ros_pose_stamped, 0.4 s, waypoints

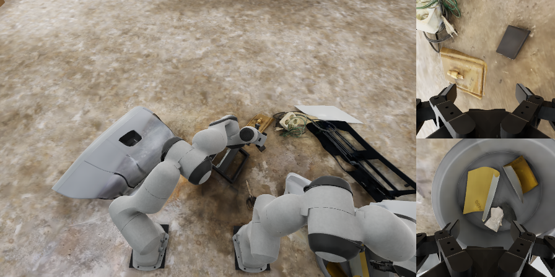R -112 -769 214, 21 -2 -98, -3 100 -3, 74. L 593 -318 108, 52 -32 -79, -67 42 -61, 85. Camera -167 -16 1246, 54 -1 -84, 2 -100 2
right_pose: {position: {x: -0.1120, y: -0.7687, z: 0.2142}, orientation: {x: -0.014, y: 0.994, z: -0.014, w: 0.103}}
right_gripper: {position: 0.0735}
left_pose: {position: {x: 0.5928, y: -0.3183, z: 0.1080}, orientation: {x: -0.460, y: 0.826, z: -0.283, w: 0.160}}
left_gripper: {position: 0.0848}

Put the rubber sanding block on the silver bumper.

right_pose: {position: {x: -0.1137, y: -0.7579, z: 0.2888}, orientation: {x: -0.005, y: 0.995, z: 0.001, w: 0.096}}
right_gripper: {position: 0.0848}
left_gripper: {position: 0.0847}
